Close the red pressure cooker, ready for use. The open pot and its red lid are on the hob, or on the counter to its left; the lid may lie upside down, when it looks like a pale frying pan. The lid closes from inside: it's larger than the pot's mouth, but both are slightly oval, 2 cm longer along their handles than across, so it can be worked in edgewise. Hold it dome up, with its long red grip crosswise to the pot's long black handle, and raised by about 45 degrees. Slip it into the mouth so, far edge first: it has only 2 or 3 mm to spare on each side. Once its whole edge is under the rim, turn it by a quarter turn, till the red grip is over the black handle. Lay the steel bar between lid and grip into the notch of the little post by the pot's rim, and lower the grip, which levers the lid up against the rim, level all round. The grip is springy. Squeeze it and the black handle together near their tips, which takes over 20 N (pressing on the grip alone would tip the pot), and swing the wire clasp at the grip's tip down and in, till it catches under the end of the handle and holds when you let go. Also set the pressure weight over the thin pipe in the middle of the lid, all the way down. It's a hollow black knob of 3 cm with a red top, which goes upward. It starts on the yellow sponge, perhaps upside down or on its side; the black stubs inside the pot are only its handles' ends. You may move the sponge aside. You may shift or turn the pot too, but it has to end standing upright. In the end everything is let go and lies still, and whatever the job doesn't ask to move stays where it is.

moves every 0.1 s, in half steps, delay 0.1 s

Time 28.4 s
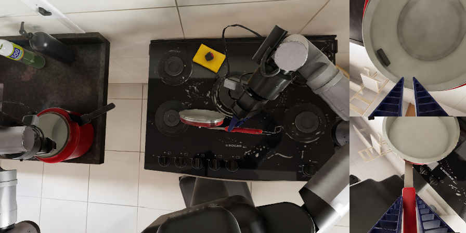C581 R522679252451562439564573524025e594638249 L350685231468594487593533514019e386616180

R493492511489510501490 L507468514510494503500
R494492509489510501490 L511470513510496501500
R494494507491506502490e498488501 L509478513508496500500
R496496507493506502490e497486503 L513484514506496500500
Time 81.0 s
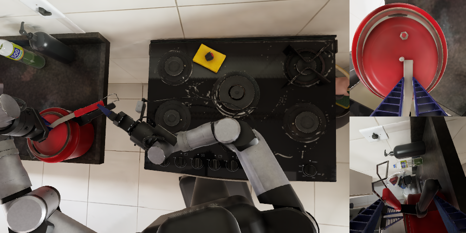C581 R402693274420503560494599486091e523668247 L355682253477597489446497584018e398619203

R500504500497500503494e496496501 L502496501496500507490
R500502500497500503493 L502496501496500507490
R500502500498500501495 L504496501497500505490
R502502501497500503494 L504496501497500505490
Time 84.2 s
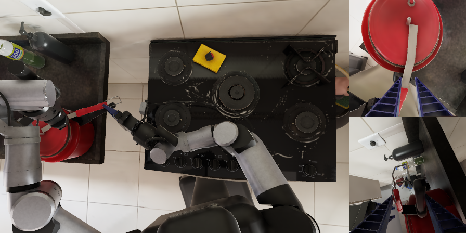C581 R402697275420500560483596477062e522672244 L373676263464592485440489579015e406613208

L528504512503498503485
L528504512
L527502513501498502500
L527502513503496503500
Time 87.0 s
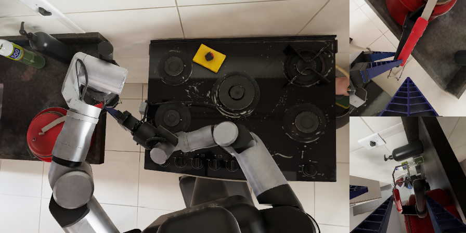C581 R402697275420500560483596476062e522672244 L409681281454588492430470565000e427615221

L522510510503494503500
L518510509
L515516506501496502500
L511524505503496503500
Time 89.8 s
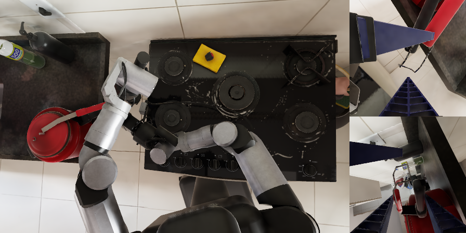C581 R402697275420500560483596476061e522672245 L418702286450587494427462557000e434628226

L499508498
L499504498
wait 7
L497500497
L493502494
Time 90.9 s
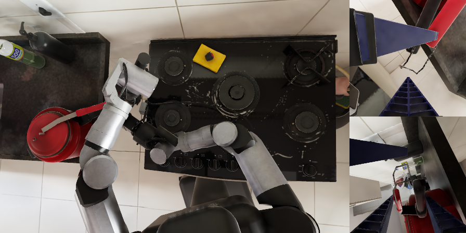C581 R402697275420500560482596476061e522672245 L418703285450587494427462557000e434629226

L491502494
L491502496
L491502496
L493502494
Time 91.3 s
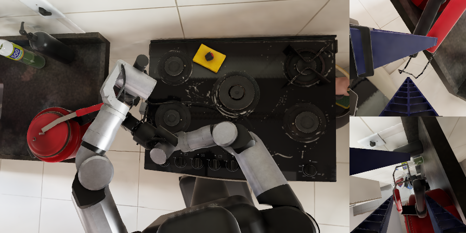C581 R402697275420500560482596476061e522672245 L416704284450586494427462557000e432628226

L493502494
L493502496
L491502496
L491502496
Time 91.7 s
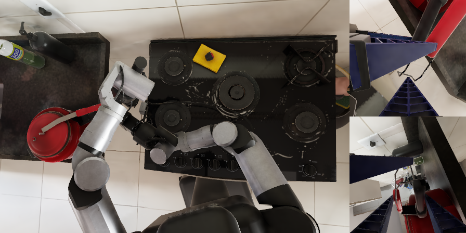C581 R402697275420500560482596476061e522672245 L415704283450587494427462557000e429627225

L491500496
L487500495
L500500500
L500500500500500500500
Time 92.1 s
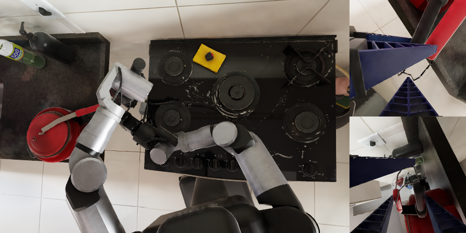C581 R402697274420500560483596476061e522672245 L414705283450587494427462557000e428627224

hold
hold
hold
hold
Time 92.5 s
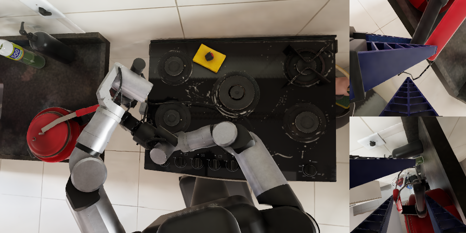C581 R402697274420500560483596476061e522672245 L414705283451587494427462557000e428627224

L501496502
L503492503
L503490503
L505488503
L503488503
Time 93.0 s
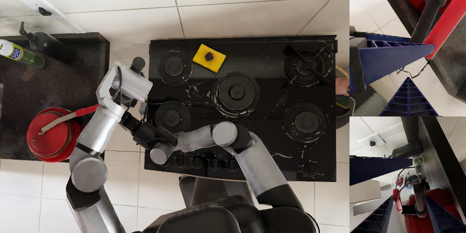C581 R402697274420500560483596476061e522672245 L414703283451587494427462557000e429627225

L505488503
L505490503
L505490503502500501500
L503490503
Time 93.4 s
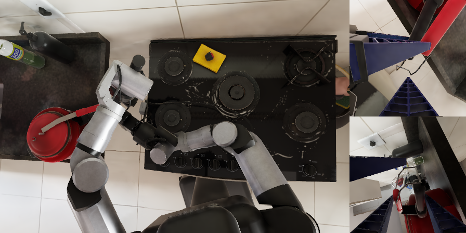C581 R402697274420500560483596476061e522672245 L415702284451587495427462557000e430626225

L502492501
L498492499
L497490497
L495490497
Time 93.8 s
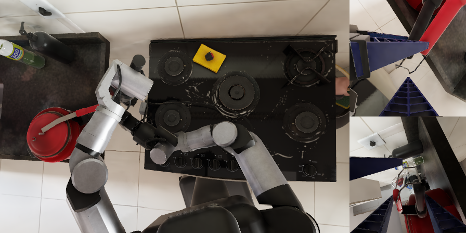C581 R402697274420500560483596476061e522672245 L415700284450587495427462557000e430625225

L497492497
L495498497
L495502497
L493504496
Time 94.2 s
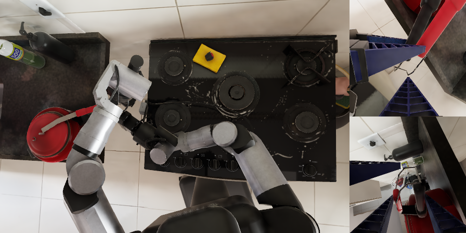C581 R402697274420500560483596476061e522672245 L414699283450587495427462557000e428624224

L493506496
L493506496
L493506496
L491506496
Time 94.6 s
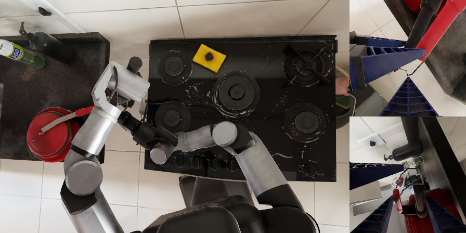C581 R402697274420500560483596476061e522672245 L413700283451587495427462557000e427624223

L491508496
L491508496
L495506497
L495504497
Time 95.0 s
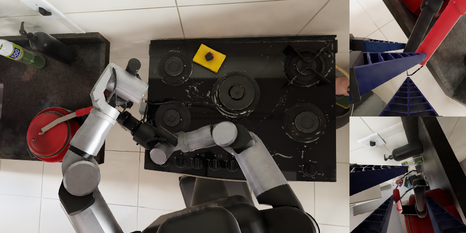C581 R402697274420500560483596476061e522672245 L411701282450587495427462557000e425625223

L492506498
L490506497
L491506496
L493506496
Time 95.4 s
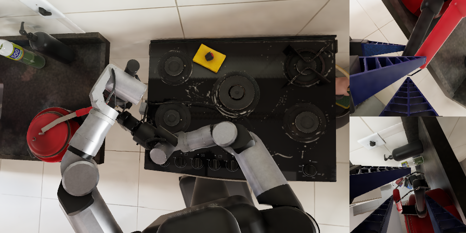C581 R402697274420500560483596476061e522672245 L410702282451587495427462557000e424625223

L493504496
L495502497
L497502497
hold
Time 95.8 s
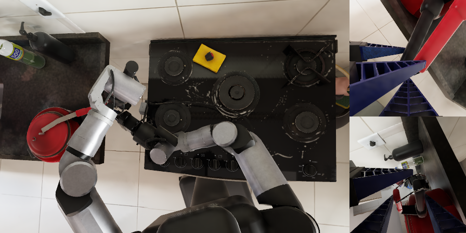C581 R402697274420500560483596476061e522672245 L409703281450587495427462557000e424625222

hold
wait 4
L496500501498496508500
L494500500496492514500
L497502497496496507500
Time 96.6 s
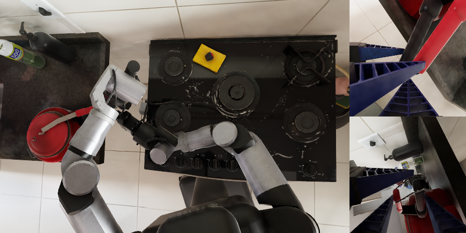C581 R402697274420500560483596476061e522672245 L408703281448585494428460556000e425625223

L495500497
L495500497
L495500497
L495500497
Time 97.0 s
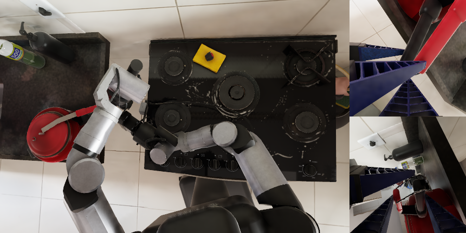C581 R402697274420500560483596476061e522672245 L408703281446584492428459556000e427627224

L500500500
hold
hold
hold
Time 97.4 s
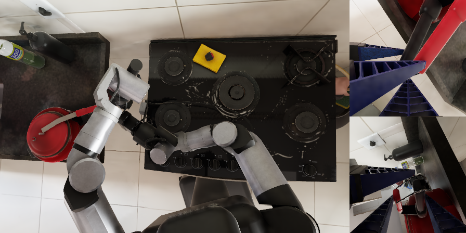C581 R402697274420500560483596476061e522671245 L408703281446584492428459556000e427627224

hold
R502498501500500500506
R501496502
R501494502502500501514
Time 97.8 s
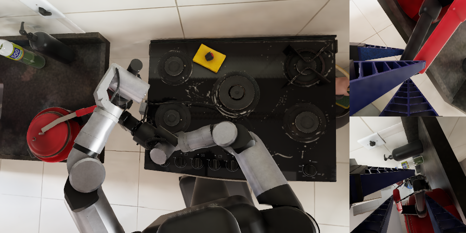C581 R402697274420501560483596476061e522671245 L408703281446584492428459556000e427627224

R501496502
R501498502500502500496
R501494504499502502491
R501496504499500502494
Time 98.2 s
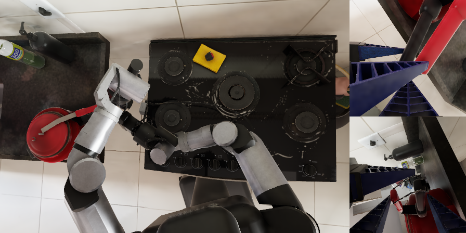C581 R402697274420500560482596476067e522671245 L408703281446584492428459556000e427627224

hold
hold
hold
hold
R501500502500502500508 L508494502
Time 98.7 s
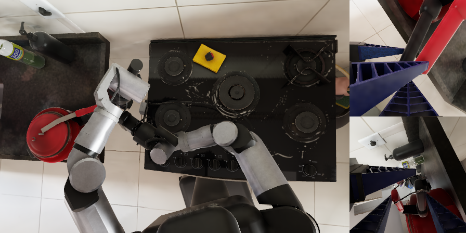C581 R402697274420500560482595476067e522671245 L408703281446584492428459556000e427627224

R501500502500502500508 L517486505
R501498504502502501505 L525480509
R499494504 L527480513
R503494497502500501511 L526478511
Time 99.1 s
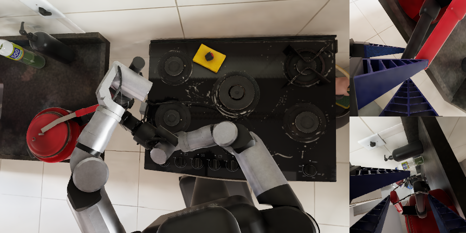C581 R403697275420500560482595476074e522672245 L410701281446583491428459556000e430626225

R508494494500500500511 L523474508
R510496494500500500506 L523472508
R510498492 L523472508
R510498492 L523472508
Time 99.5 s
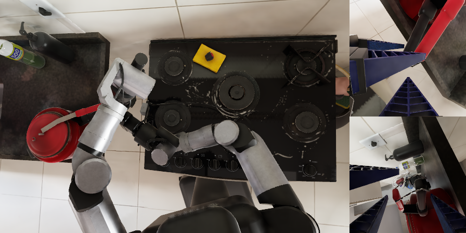C581 R404696274420500560482595476084e523671246 L414696282446583491428459556000e432625225

R510498494 L521472508
R517498492500498500500 L517474507502502499540
R525500492 L511472507502502499540
R527502491499496498500 L507472506502502499540
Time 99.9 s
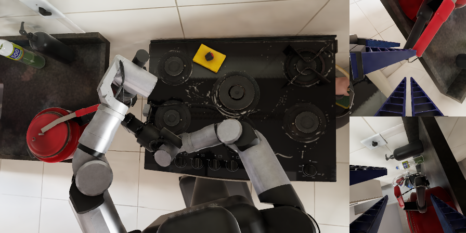C581 R407696272420500560482595476084e526672247 L416691282446583491428459556020e434622225

R526502488 L507472506502502499522
R528502489498496499500 L507472504502502499509
R526502486 L507472504
R527500491498496499500 L507472506
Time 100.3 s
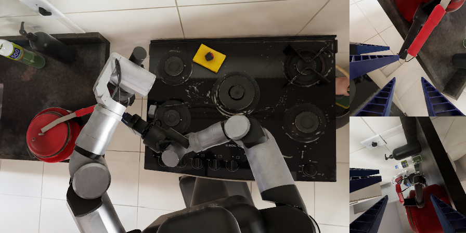C581 R413697270418502558484595474084e532671250 L416686282446583492428459556051e434620224

R519500491 L509478506
R521500499499494498469 L509488506
R524500502497492497469 L509496504
R529498510497492497480 L507498504
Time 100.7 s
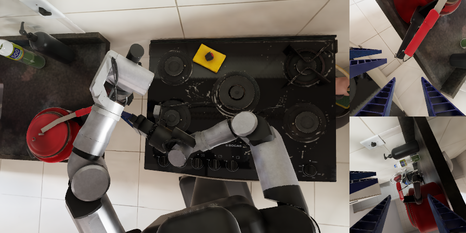C581 R417697270417504555486595472065e537670252 L416683282446584492428459556052e434618224

R526498503495492497500 L507498504
R526498505495492497500 L507496504
R524498504496490499500 L507496504
R526500505496490499500 L505498503
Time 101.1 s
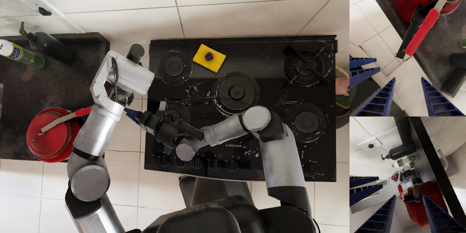C581 R424697271413508549490594467053e546665256 L416683282446584492428459556052e434618224

R524500504497492497500 L503500503
R523498506497492497500
R522498510497492497500
R524500512497492497500
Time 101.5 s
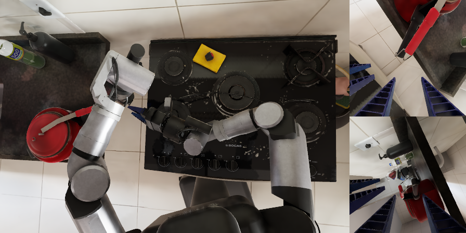C581 R429698273411512544494593464053e553662258 L416683283446584493428459556052e434618224

R524498510497490497500
R526498513497492497500
R524494512497492497500
R522494510497490497500
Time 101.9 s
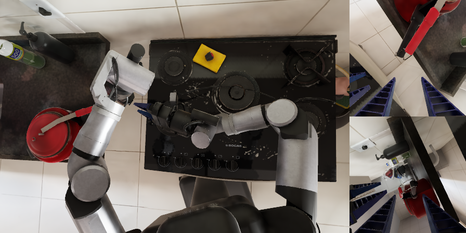C581 R434699275409515538499592461053e559659259 L417683283446584493428459556052e434618224

R516494510498494499500
R515496514497496497500
R518500517495496495500
R521496524497496495500
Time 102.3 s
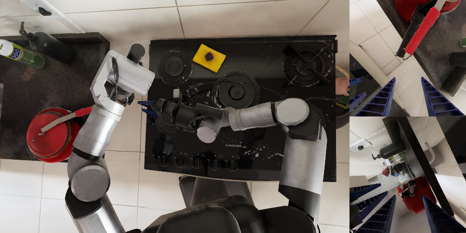C581 R438699277408520533504590457053e565655259 L417683283446584493428459556052e434618224

R520496520498494493500
R521498522496496493500
R521496524495496495500
R521496522497494495500
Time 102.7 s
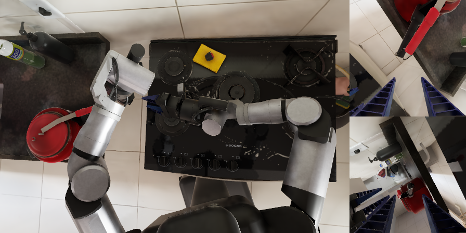C581 R442700280408525529510588454053e568652259 L417683283446584493428459556052e434618224

R516498519499498496500
R513498522498500493500
R515500522496498491500
R519500530496498491500
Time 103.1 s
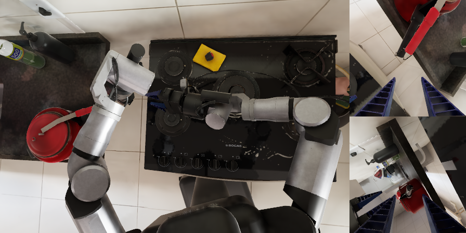C581 R446701284409532525516586451053e572650259 L417683283446584493428459556052e434618224

R515498529496498491500
R517498529496500491500
R516498527496500491500
R514496524498498493500
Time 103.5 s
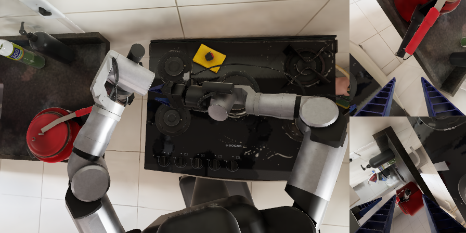C581 R450702289411539523523583449053e573648259 L417683283446584493428459556052e434618224

R511496528498500491500
R512500532497502489500
R511500530497500487500
R513504530497502487500
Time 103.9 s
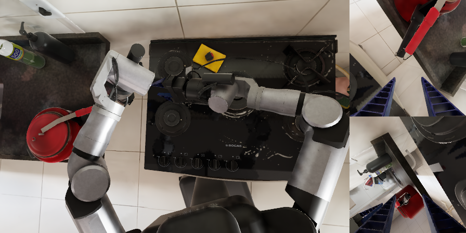C581 R452702293413545521529580447053e573646260 L417683283446584493428459556052e434618224

R513502530499502489500
R513502528499500489500
R513500530497502489500
R508496531497504487500
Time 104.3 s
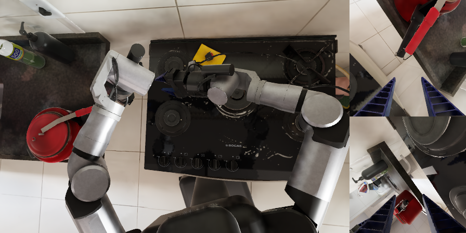C581 R456703299419554521535575444053e571641261 L417683283446584493428459556052e434618224

R511502528498502485500
R511504528499502487500
R511502530497504487500
R509502521497502489500
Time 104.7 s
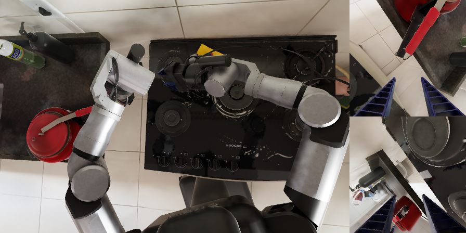C581 R458704304424562521541570441053e568638262 L417683283446584493428459556052e434618224

R511498521499502489500
R515502522499504487500
R516500525499504487500
R518502525499504487500
